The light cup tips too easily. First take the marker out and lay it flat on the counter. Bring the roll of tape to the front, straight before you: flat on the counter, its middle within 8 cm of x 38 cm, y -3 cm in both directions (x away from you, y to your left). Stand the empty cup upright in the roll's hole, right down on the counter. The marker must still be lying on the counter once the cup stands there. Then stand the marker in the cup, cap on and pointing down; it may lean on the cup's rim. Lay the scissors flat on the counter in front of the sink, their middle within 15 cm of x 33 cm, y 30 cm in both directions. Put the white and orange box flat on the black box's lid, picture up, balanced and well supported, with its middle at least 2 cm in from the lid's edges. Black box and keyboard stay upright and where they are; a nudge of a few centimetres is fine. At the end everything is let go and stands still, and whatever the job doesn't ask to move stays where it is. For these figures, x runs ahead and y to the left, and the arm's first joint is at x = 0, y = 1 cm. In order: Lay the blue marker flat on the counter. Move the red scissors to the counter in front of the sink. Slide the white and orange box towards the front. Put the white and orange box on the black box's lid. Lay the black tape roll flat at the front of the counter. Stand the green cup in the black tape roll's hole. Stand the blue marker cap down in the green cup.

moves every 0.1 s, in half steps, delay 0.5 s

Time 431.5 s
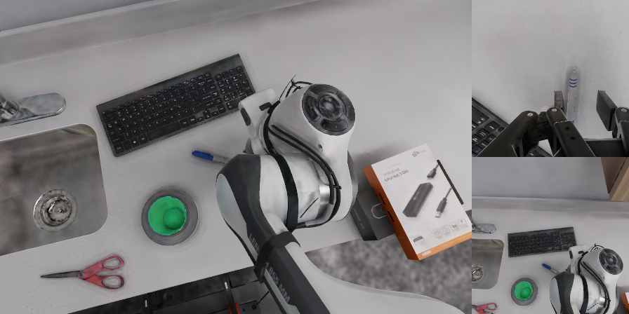C575 R506676293475597506475500403036e540566181

R488550504
R487548506
R493534503
R493526503
R497510503502500499463
R500502503500500500463
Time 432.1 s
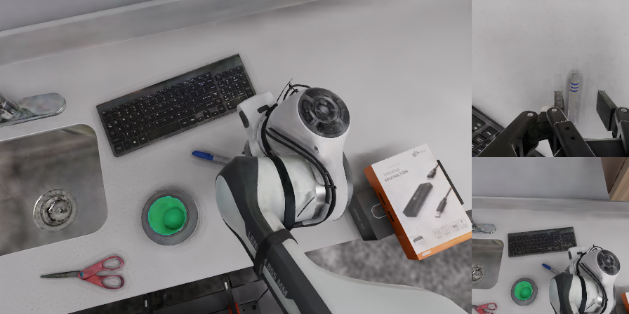C575 R505682293475597506475500403036e540567184

R500498500500500500467
R500500500500500500476
R500500500500500500486
R500500500500500500490
R500500500500500500490
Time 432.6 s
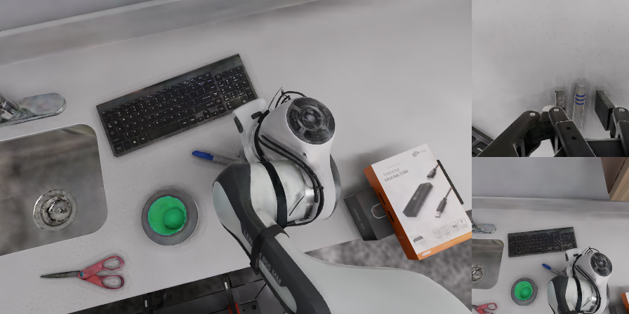C575 R504688294475597506475500403023e541569187

R500500500500500500490
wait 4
R500472500
R500444500
R500424497
R502428496e470466470
R500432497e473470473
R503430497
